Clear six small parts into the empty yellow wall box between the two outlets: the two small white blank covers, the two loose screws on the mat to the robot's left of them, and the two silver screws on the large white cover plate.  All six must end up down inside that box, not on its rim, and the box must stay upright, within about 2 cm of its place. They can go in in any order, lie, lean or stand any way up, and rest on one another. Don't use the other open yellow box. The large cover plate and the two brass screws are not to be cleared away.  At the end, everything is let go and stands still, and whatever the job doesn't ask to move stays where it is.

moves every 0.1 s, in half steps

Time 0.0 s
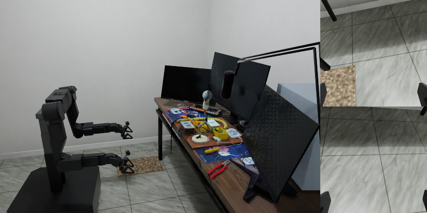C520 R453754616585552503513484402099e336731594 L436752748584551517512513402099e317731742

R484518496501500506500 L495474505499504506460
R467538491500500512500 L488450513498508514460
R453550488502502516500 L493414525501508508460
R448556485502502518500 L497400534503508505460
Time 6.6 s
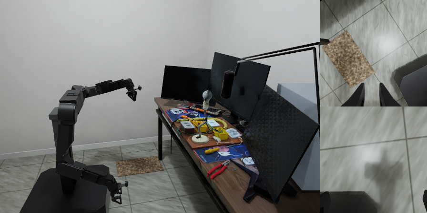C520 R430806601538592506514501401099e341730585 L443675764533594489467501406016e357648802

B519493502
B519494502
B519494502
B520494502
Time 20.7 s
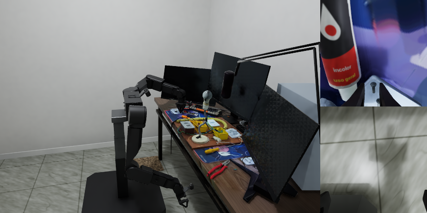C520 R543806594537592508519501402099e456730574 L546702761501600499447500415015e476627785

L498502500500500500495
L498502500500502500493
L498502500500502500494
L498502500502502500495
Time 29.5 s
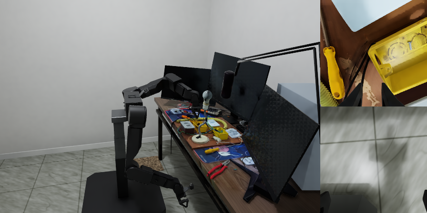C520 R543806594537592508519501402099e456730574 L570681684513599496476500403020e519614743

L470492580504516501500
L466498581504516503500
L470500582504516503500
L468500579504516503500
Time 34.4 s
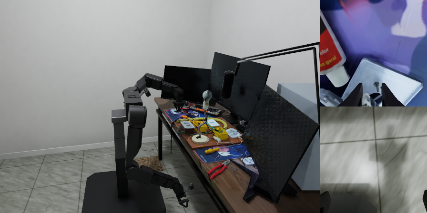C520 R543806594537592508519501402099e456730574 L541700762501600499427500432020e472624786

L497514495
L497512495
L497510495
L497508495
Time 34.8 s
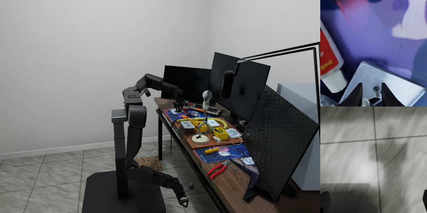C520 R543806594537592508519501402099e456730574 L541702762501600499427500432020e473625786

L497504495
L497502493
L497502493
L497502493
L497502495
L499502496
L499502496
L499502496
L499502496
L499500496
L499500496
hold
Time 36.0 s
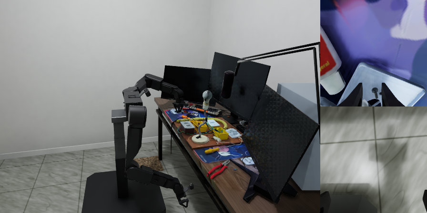C520 R543806594537592508519501402099e456730574 L541702762501600499427500432020e473625786

hold
hold
L500500500502500500495
L500500500502500500495
L500500500500500500491
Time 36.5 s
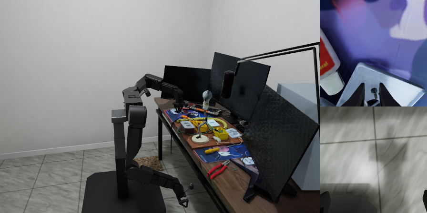C520 R543806594537592508519501402099e456730574 L541702762501600500427500432015e473625786

L502498500500500500492
L500498500500500500493
L502498500500500500495
L502498500500500500495
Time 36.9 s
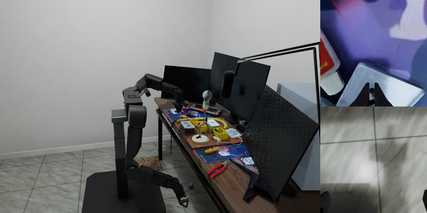C520 R543806594537592508519501402099e456730574 L541702762500600500427500432005e473625786

L502498500500500500495
L502498500500500500495
L502500500500500500505
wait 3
L503488493
L505474485498502498500
L515464462496506497500
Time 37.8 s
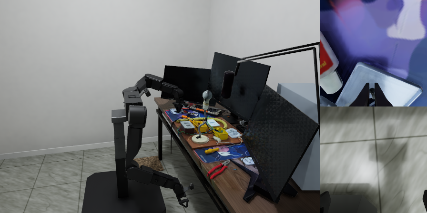C520 R543806594537592508519501402099e456730574 L540701761499600500427499432005e474625785

L521458445495508495500
L529460426493512493500
L525460421493512495500
L516472448497508495500
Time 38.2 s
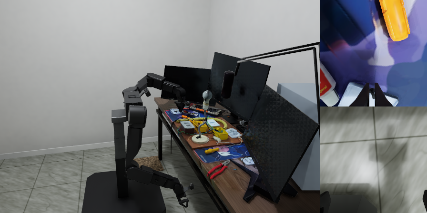C520 R543806594537592508519501402099e456730574 L545696749501600497423498436005e478622783

L518472448495512493500
L520470441493512495500
L518474448495510495500
L519472443495512495500
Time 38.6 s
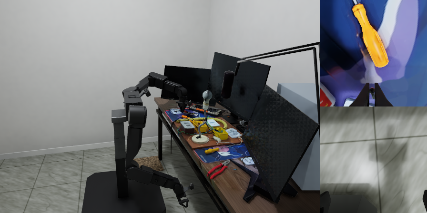C520 R543806594537592508519501402099e456730574 L548693740502600494419498441005e483621780

L520470439493510495500
L518474450495508495500
L519472443493512493500
L520472439491512494500e527476477
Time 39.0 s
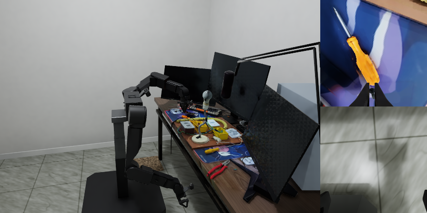C520 R543806594537592508519501402099e456730574 L551690731504599489416497446005e488619777

L516476450495510495500e523474476
L518474450497512495500
L518476447493512495500
L516480458494508497500
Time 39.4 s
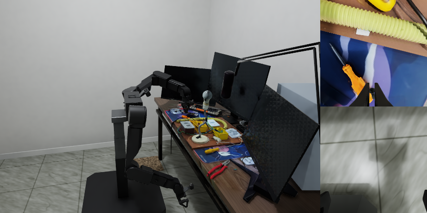C520 R543806594537592508519501402099e456730574 L554687720504599486412497453005e493616772

L520478449495510495500
L525476444491510494500
L522478457493506495500
L523480454493506497500
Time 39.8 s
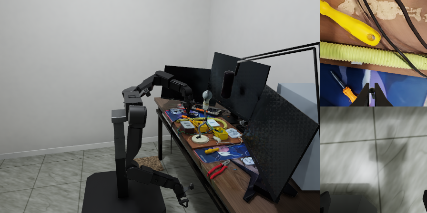C520 R543806594537592508519501402099e456730574 L556684710505598482408498460005e498615768

L526480448491508496500
L526482458493506495500
L524486450494508497500
L525488446493508497500
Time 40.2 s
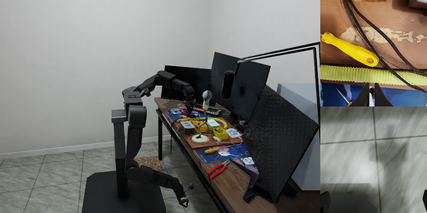C520 R543806594537592508519501402099e456730574 L560680701507597478406499466005e503614763

L523492456492504498500
L520496451492506498500
L525496446490506498500
L522496457494506499500
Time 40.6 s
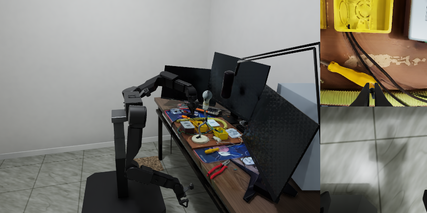C520 R543806594537592508519501402099e456730574 L564679691507596474404499472005e508614757

L520498449494508499500
L527498446492506498500
L524500458494502499500e525522478
L522504449494504497500e530526473
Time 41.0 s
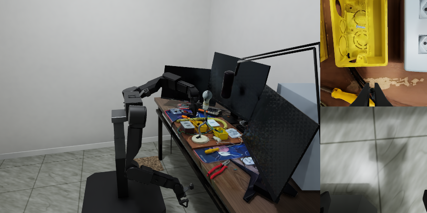C520 R543806594537592508519501402099e456730574 L566679681506595471402500478005e514615750

L527508444492504498500
L524506460
L522508451494504499500
L526512452494502497500
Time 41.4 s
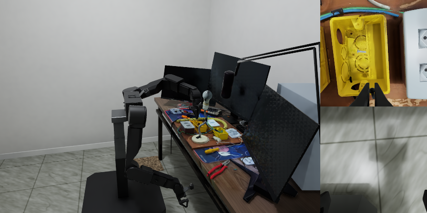C520 R543806594537592508519501402099e456730574 L570680672506594468402500482005e519618745

L527516466
L517524465
L519526475496498499500
L516526483e515532487
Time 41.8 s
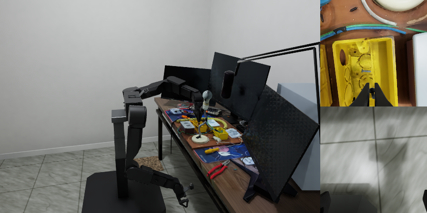C520 R543806594537592508519501402099e456730574 L572684665506594467401500483005e523621739

L510528492e511532496
L508524500
L508524502
L508520502
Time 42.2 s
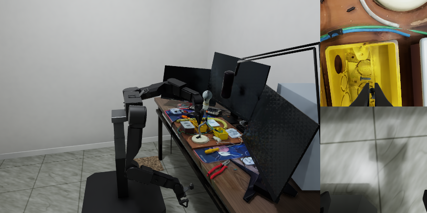C520 R543806594537592508519501402099e456730574 L573688664506594466401500483005e524624739

L507516503
L507516503
L508518502
L506522501
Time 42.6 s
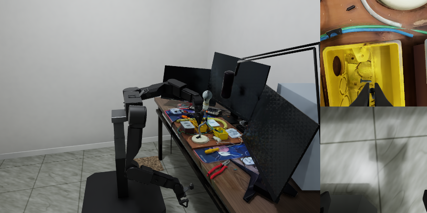C520 R543806594537592508519501402099e456730574 L573690664506594466401500483005e524626739

L506522503
L506516503
L506510503
L506506503
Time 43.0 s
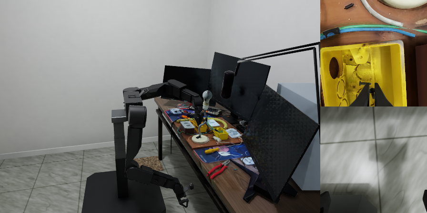C520 R543806594537592508519501402099e456730574 L573692664506594466401500483005e524627739

L506506503
L506506503
L506506503
L504506503
L502504500
hold
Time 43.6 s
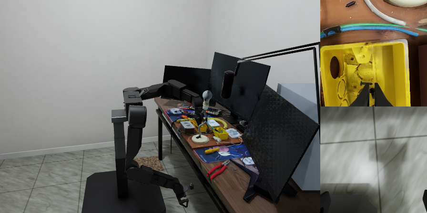C520 R543806594537592508519501402099e456730574 L573693664506594466402500482005e525627739

hold
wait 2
L500498500500500500516
L500494500500500500516
L501476506500500500511
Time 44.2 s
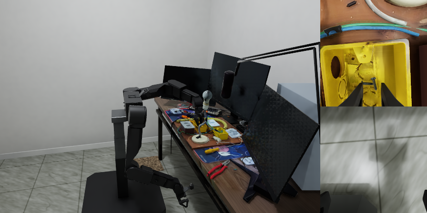C520 R543806594537592508519501402099e456730574 L573693664506594466402500482019e524627739

L502458511
L508444532502498500500
L516430556505494497500
L524440578507488497500
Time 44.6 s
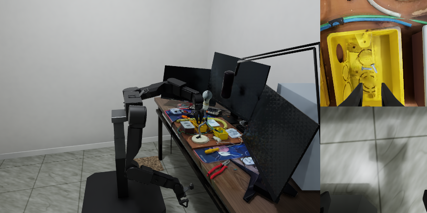C520 R543806594537592508519501402099e456730574 L573686669504595470402499483020e523624740

L521458590508486500500
L517474560504490499500e482488529
L511482559506492499500e483492527
L511488569508492502500
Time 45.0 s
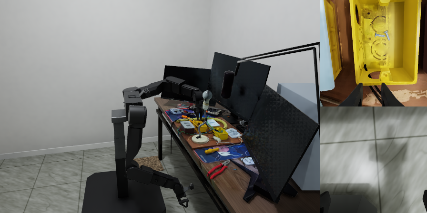C520 R543806594537592508519501402099e456730574 L575684681504597476402499478020e520622745

L511488559504492501500
L514492566506490501500
L508500573512492502500
L509496559508490500500
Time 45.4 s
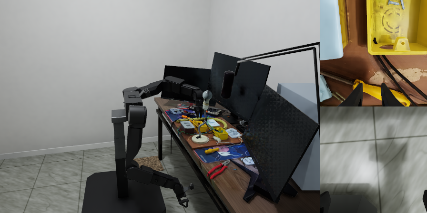C520 R543806594537592508519501402099e456730574 L577686691503598482403498475020e519622747

L512496565506490499500e485476513
L512498574510492502500e486474508
L514492564510490500500
L514492564508488500500
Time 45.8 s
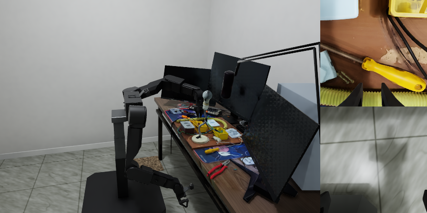C520 R543806594537592508519501402099e456730574 L578688701502599488404498471020e518620748

L512498574510492500500
L513496561506492499500
L513500570508488500500e490484508
L510508575510490502500e493488507
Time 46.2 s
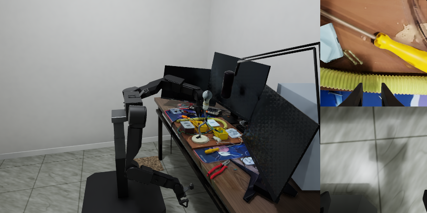C520 R543806594537592508519501402099e456730574 L579692711500600494405498468020e517620749

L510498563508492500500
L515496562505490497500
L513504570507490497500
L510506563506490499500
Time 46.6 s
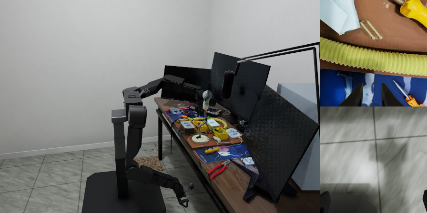C520 R543806594537592508519501402099e456730574 L582692720501600499406501465020e517620749

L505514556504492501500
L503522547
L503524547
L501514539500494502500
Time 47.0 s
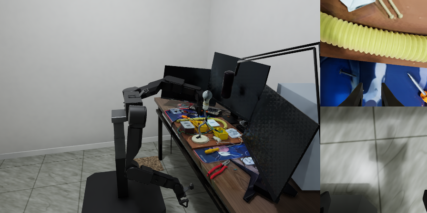C520 R543806594537592508519501402099e456730574 L583696726501600500407501464020e517623750

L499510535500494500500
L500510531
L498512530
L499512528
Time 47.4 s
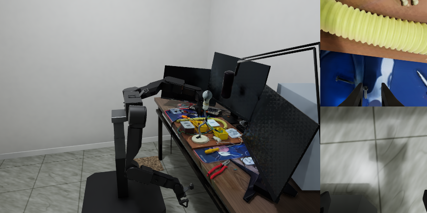C520 R543806594537592508519501402099e456730574 L584698729501600500407501463020e518624750

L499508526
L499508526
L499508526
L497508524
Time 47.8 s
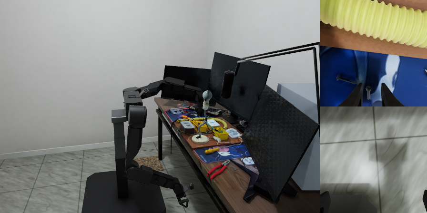C520 R543806594537592508519501402099e456730574 L584700731501600500407501463020e518625750

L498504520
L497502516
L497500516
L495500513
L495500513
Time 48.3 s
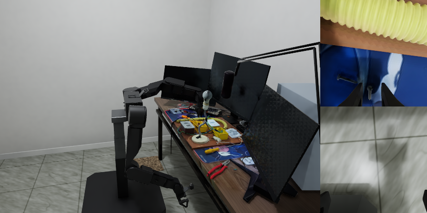C520 R543806594537592508519501402099e456730574 L584700732501600500407501463020e518626750

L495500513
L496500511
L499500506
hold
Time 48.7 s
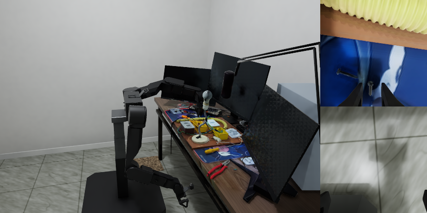C520 R543806594537592508519501402099e456730574 L584700733501600500408501462020e517626751

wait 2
L500502502
L501506504
L501512506
L501514506
L502510502
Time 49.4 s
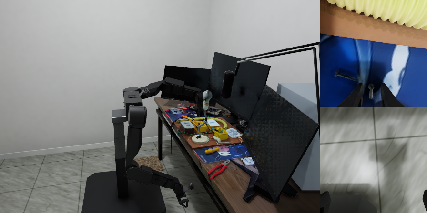C520 R543806594537592508519501402099e456730574 L584703734501600500408501462020e517627751

L502506500
hold
hold
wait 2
L500500498500500500495
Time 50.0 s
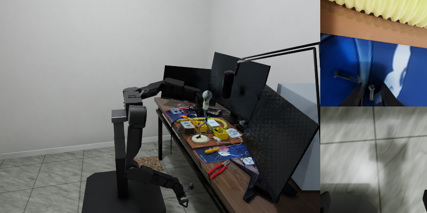C520 R543806594537592508519501402099e456730574 L584703735501600500408501462019e518627751

L500500498500500500495
L500500498500500502491
L500500498500500502492
L502500500500498500494
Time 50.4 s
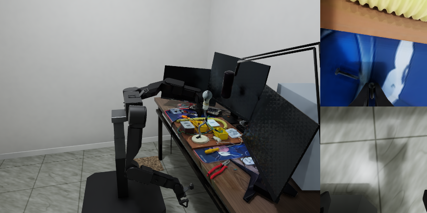C520 R543806594537592508519501402099e456730574 L584703735501600500408501461006e518628751

L499500494500500500495
L499500494500502500495
L497500493
L499500496
L499498496500502500505
L499498496
L499498496
L499500496
L499500496
L499498494
L499500496
hold
